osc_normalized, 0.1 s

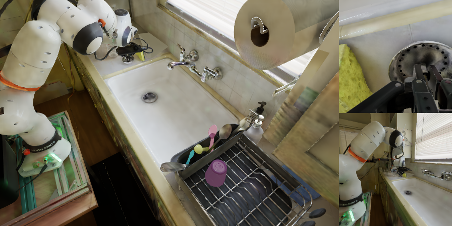R 549 424 214, 7 30 -95, -97 23 0, 13. Camera 226 -662 934, 33 56 -76, 86 -51 0

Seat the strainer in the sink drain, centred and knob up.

[0.011, -0.024, 0.084, 0.000, -0.003, -0.015, 1.00]
